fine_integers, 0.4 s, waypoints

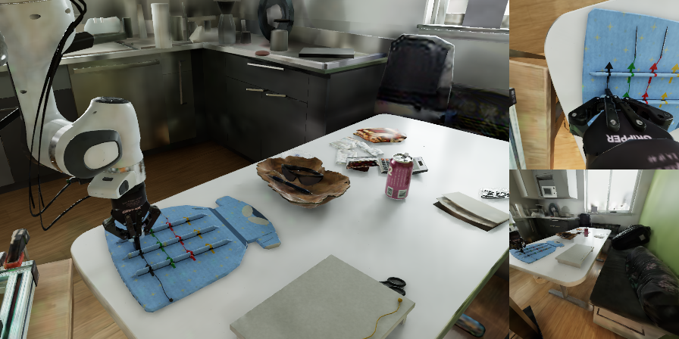R 284 279 20, 1 0 -100, 98 19 1, 1. Camera 277 -510 572, 32 84 -44, 93 -36 0
28395,27873,1955,19919,24256,126,89

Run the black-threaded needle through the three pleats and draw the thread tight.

27901,30254,1562,20007,24182,26,39
